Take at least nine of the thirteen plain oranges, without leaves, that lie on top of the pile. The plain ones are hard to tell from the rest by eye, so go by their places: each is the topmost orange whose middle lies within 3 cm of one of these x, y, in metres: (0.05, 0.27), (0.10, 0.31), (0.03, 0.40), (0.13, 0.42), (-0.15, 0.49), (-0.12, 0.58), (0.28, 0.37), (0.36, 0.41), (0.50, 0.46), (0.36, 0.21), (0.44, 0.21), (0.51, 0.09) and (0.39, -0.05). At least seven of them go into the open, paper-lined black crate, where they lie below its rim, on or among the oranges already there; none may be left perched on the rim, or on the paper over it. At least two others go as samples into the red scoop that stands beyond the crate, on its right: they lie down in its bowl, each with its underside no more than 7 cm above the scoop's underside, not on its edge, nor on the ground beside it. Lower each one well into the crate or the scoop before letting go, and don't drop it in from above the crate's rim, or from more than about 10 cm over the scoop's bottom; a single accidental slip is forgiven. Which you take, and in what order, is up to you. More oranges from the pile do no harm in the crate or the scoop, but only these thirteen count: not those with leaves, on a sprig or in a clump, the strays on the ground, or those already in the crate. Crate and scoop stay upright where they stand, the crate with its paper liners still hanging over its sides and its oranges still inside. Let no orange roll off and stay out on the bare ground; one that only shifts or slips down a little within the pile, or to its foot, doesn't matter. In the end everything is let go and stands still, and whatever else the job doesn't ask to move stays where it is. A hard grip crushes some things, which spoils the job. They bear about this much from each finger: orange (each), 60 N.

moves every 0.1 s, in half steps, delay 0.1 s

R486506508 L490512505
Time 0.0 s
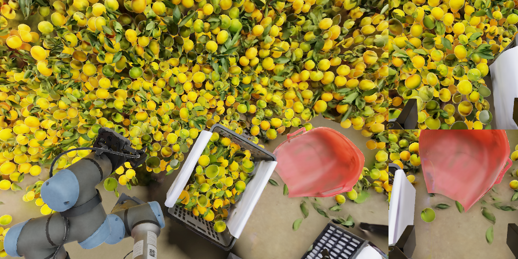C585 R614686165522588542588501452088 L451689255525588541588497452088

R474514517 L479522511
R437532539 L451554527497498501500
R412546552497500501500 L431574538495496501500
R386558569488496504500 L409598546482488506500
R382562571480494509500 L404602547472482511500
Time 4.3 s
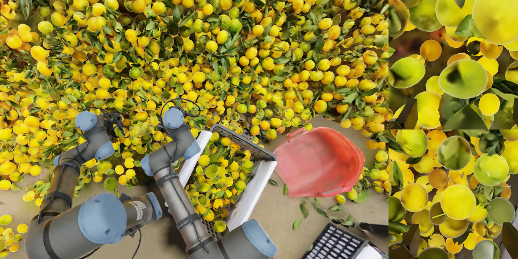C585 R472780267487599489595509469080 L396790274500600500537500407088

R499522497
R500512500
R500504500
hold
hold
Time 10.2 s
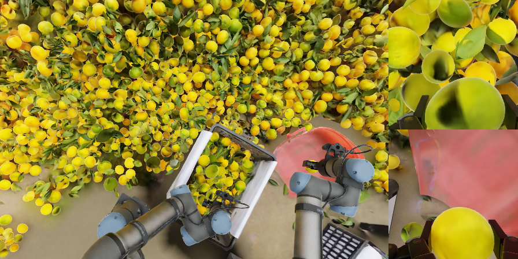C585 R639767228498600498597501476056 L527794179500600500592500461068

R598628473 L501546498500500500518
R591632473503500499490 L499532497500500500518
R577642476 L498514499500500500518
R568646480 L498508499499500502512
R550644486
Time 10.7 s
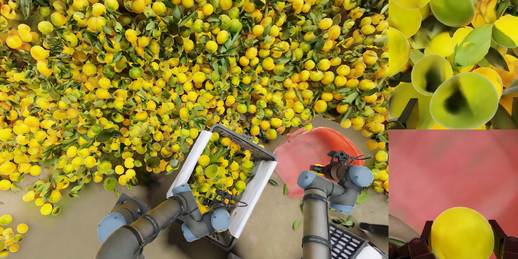C585 R660796223500600500597500477056 L527802179500600500592500461085

R541636490
R527620493
R519608495
R511584497
R508568498
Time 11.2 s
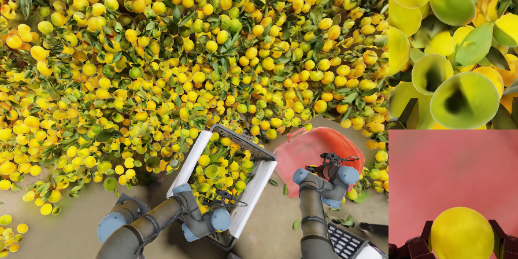C585 R667826221500600500597500477056 L527802179500600499592500461085

R505544499500500500518
R504530500500500500518
R502512501500500500518
R502506501500500500514
hold
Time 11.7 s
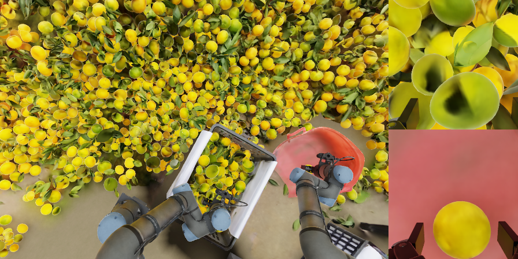C585 R667833220500600500597500477074 L527802179500600499592500461085

hold
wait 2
R502482501 L500482500
R502462501 L500464500
R496412502 L494416506
R491378504 L489384510
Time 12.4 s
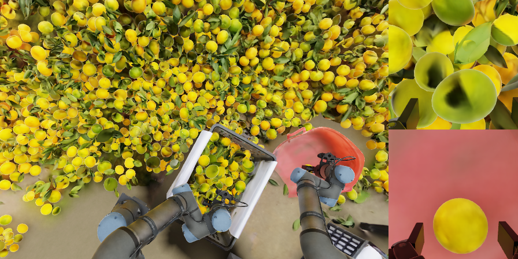C585 R667827221499600500597501477074 L527797179499600499592501461085

R477348507 L473356521
R465344512 L461356530
R447344517500504500500 L438364549
R438350521500506500500 L426376561503502499500
R422358525500512500500 L406398574
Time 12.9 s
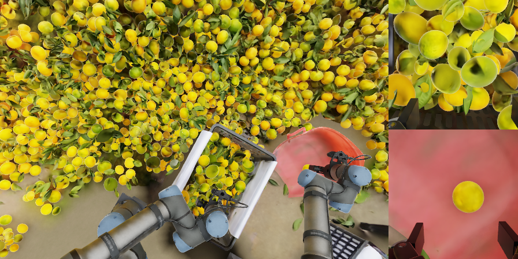C585 R661797223499600500597501476074 L519768186499600499592500461085

R414364527501514498500 L398414581505502499500
R399374532501520498500 L385440590
R393382534500524500500 L381456592507502500500
R381396538500528500500 L377476596506502501500
R375402541500530500500 L377486596506504501500
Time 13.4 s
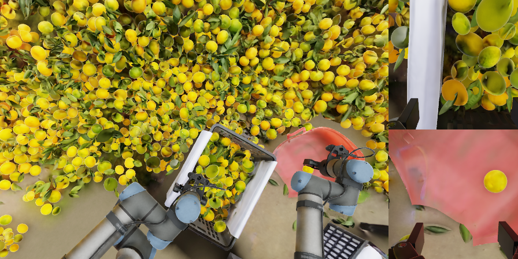C585 R639768229500600499593500462074 L495752205500600503591501459085

R365416542501532498500 L375500595504504500500
R364422544500534500500 L375506595505504499500
R358434545501536498500 L375516595507502500500
R356440546500538500500 L377522596507502500500
R350452547501540498500 L378532594506502501500
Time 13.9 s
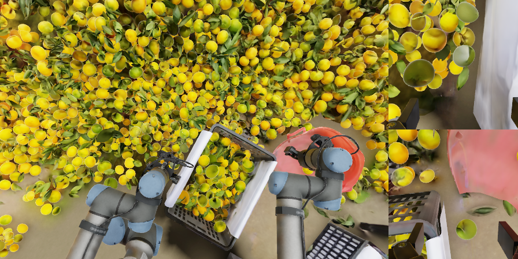C585 R609751239500600499579500439074 L466753228500600508590503457085

R352458548502540501500 L380536594507504500500
R347470548502540501500 L381542592505504499500
R347474548500540500500 L381544592505504499500
R345486549500542500500 L383550590504502500500
R347494548500540500500 L384554591504502500500
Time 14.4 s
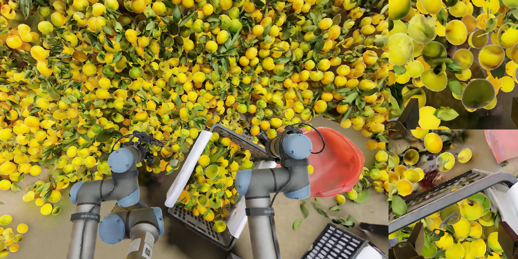C585 R574744250500600500556500417074 L439761249501599513589505455085

R347502548500540500500 L386560588504502500500
R345506549500538500500 L388562589
R347516548498536499500 L389566587504502500500
R348522546500534500500 L390568590
R350530547500530500500 L392574587
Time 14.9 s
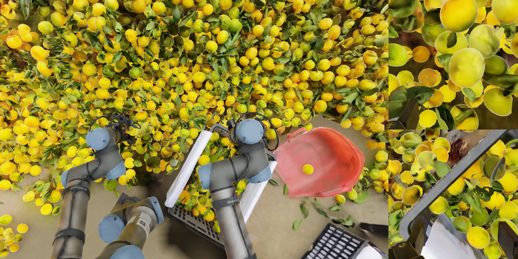C585 R540745261500600500529500404074 L413775270501599516588507454085

R350536547501528498500 L395578586
R353546547500524500500 L406582579
R354552545498522499500 L414584572
R359564544500518500500 L436576555
R362572543500514500500 L452568541
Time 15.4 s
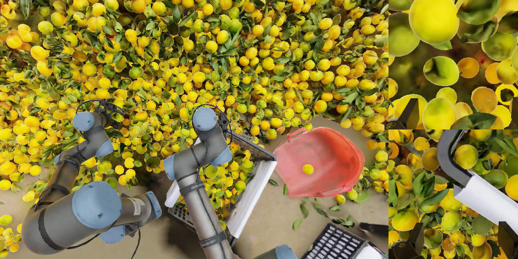C585 R506755272500600500509500400074 L391793288501599517588507454085

R374590539500508500500 L475548522
R379598539 L487536513
R400610531 L498516503
R417614525 L499508502
R450606514
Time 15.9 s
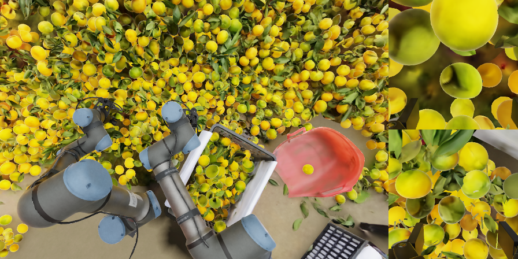C585 R478779281500600499504499400074 L387802292501599517588507454085

R466592510
R486562503
R493544500
R498518499
R499510497
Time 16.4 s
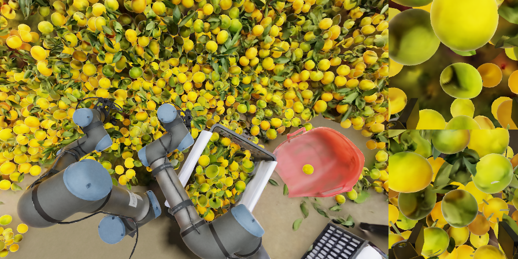C585 R474792282500600500504500400074 L387802292501599517588507454085

hold
hold
hold
hold
R498520499 L501520503
R498540499500502500500 L501540505
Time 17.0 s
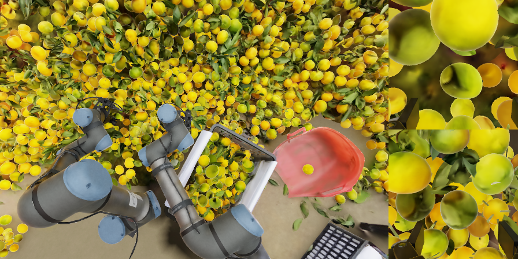C585 R474793282500600499504499400074 L387802292501599517588507454085

R498570499 L503568511
R499586497 L502580515
R499582497 L502578515
R499568497 L503564511
R501544498 L500540507
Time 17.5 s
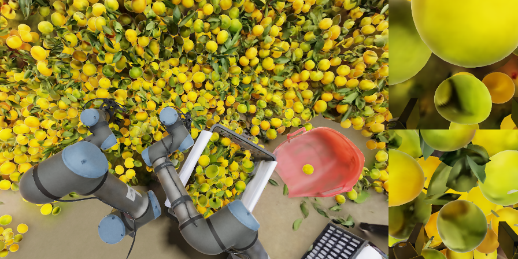C585 R474808282500600500503500400074 L387817295501599517588507454085

R501532498 L500528504
R501512498501500498460 L499510502500500500460
R501504498501500498460 L500502500500500500460
R501500498501500498460 L500496500500500500460
R499496502500500500460 L500496500502500501460
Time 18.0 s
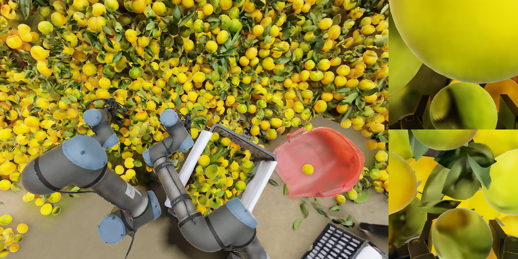C585 R474813282501600500503500400054 L387822295501599516588507454062

R499496502500500500460 L500496500502500501460
R499496502500500500460 L499496502502500501460
R502498501500500500460 L499498502500500500460
hold
hold
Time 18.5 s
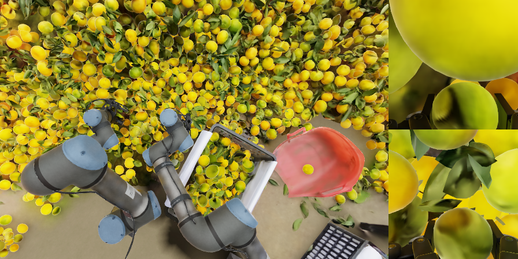C585 R474813282501600500503500400051 L387822295501599517588507454057

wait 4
R500482500 L502482497
R500464500 L504466493
R505418499 L523428474
R511386497 L541406459
R527356493 L564386440
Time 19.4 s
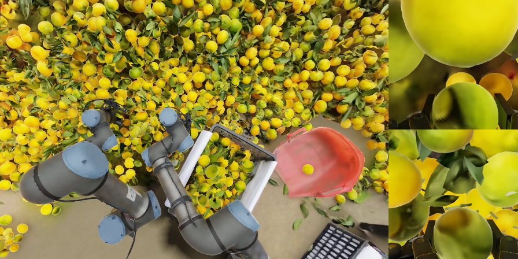C585 R475801281501600500503500400051 L390811292501599517588507454056

R537352489 L572388434500502500490
R556354485 L583392424499506502490
R566360479502502501490 L588396424497510501490
R585372474501504503490 L592402420497516501490
R595380471501506503490 L593406419497518501490
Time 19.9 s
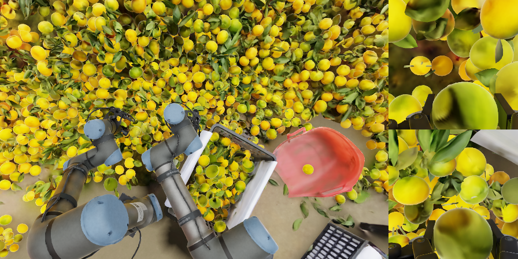C585 R485771278500600500502500400051 L407788277501599516586507450056

R608394467501506503490 L597412416496524502490
R617402465502508501490 L600414415495526504490
R628418463503510502490 L601420414495530504490
R632428463503510502490 L603422410495532504490
R639444460502512504490 L606428410495536504490
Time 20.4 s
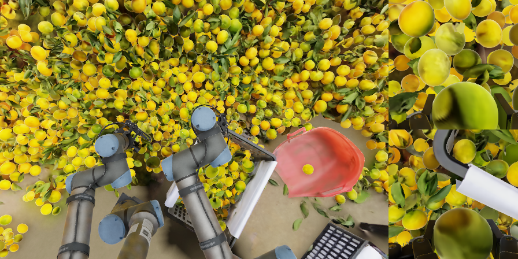C585 R511748271498600502496502400051 L429768258502599513575507434056

R640450461502512504490 L608430411495536504490
R644464458502514504490 L608436411495538504490
R647470458504512505490 L609440409493538503490
R650484457504514505490 L612446407493538503490
R651492458504514505490 L613450405493538503490
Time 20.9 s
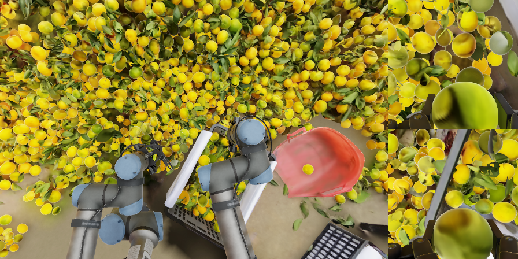C585 R547738261495600505485504401051 L456752236503600507550505413056

R650504460504516505490 L614460403495538504490
R650510460504516505490 L615468401495536504490
R648522460504516505490 L618484401495534504490
R648528460504514505490 L620494402495532504490
R645538461504514505490 L617516402496530502490
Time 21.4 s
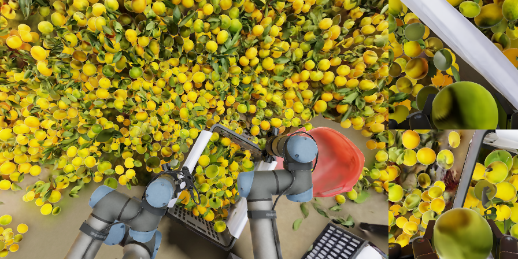C585 R578740253493599509474506404051 L480746215502600504526503403056

R645544461504514505490 L616528404496528502490
R641556464502514504490 L608560411496524502490
R640564465502514504490 L603578418496520502490
R635578467502514504490 L583610431496514502490
R631584469502514504490 L569624439496512502490
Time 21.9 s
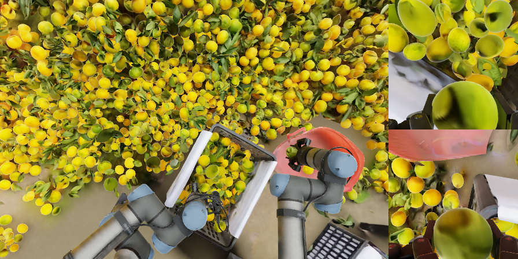C585 R610751245491599513463508407051 L505757196501600501507501400056

R623598471502512504490 L546634458499506502490
R619604473502510504490 L533628469
R609616474502508504490 L516614484
R602620478501508503490 L509602489
R587632483501506503490 L503582495
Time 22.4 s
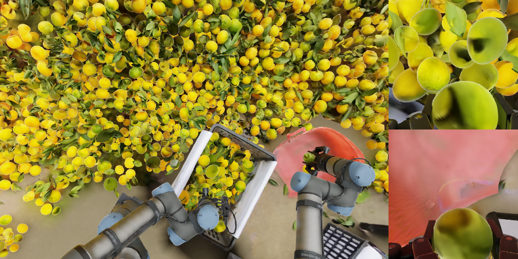C585 R638773239489598516455510411051 L514784188501600500503500400056

R581638486499506502490 L501568494
R567644494 L499544497499500502519
R559648496 L499532497499500502519
R539644500 L498516499499500502519
R529638501 L498508499500500500511
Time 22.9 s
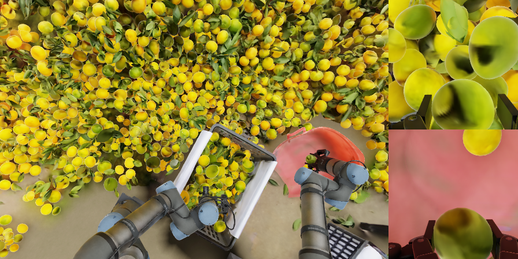C585 R654804237489598516452509413051 L515796187500600500503500400069

R513620506
R509608505
R501584505
R499570506
R496546502502500501518
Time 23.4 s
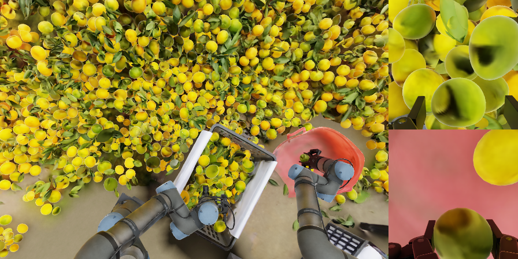C585 R657828238489598516452509413051 L515796187500600500503500400074

R496534502502500501518
R496516500500500500518
R498512499498500499514
R498504499
R497504501
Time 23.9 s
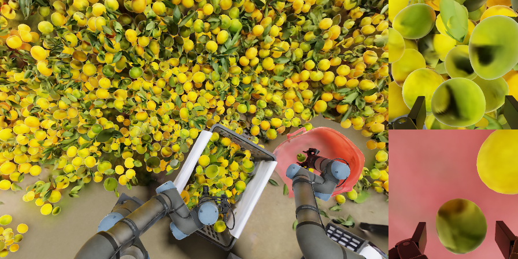C585 R657833238489598517452510413069 L515796187500600500503500400074

R498504499
R498504499
R498504499
R498504499
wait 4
R499484497 L500482500
R500468496 L499464502
R496422484 L501414517
